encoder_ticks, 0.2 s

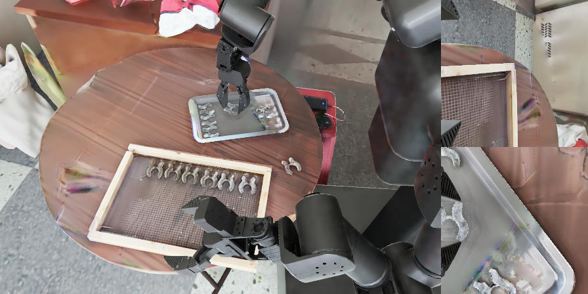R joints -94 -55 109 -114 117 -75 -17, 374 -271 37, 0 0 -100, -93 38 0, 48. L joints 3 8 5 -146 -1 82 -17, 480 222 133, 80 -14 -59, -17 -99 2, 108. Camera 347 520 846, 5 -61 -79, -100 -8 0
982,1427,3284,751,3383,1196,1855,48,2082,2138,2106,392,2041,2981,1859,108

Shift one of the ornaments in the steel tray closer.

951,1445,3332,736,3456,1229,1789,37,2082,2138,2106,392,2041,2981,1859,108
